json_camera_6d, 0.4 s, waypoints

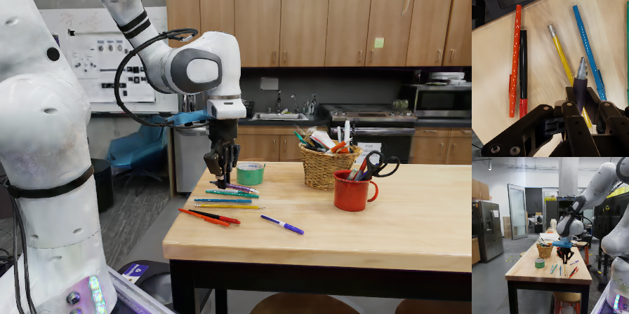R -30 63 784, 0 96 26, 48 -23 85, 13. Camera 337, -1 -96 -27
{"arm": {"position": [-0.030, 0.063, 0.784], "rotation": [-0.877, -0.122, 0.465, 0.481, -0.232, 0.846], "gripper": 0.013}}

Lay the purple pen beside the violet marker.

{"arm": {"position": [0.046, 0.085, 0.706], "rotation": [-0.700, -0.180, 0.691, 0.714, -0.191, 0.673], "gripper": 0.000}}
